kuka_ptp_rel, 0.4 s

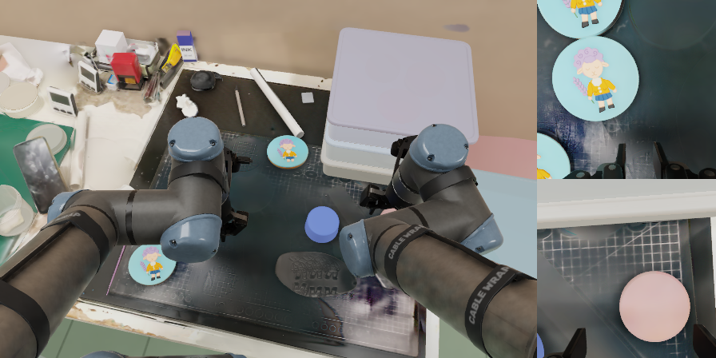R joints -58 -99 -130 -33 85 30, 473 -137 59, 16 0 -99, 2 -100 0, 87. L joints -74 -77 -143 -50 90 8, 329 204 79, -1 0 -100, 13 -99 0, 27. Camera -6 10 875, 52 13 -85, 25 -97 0

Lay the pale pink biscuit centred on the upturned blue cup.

R: PTP_REL {A1 -0.69, A2 -0.08, A3 0.06, A4 0.08, A5 0.10, A6 -0.70}
R: GRIP(87.3)
L: GRIP(26.9)
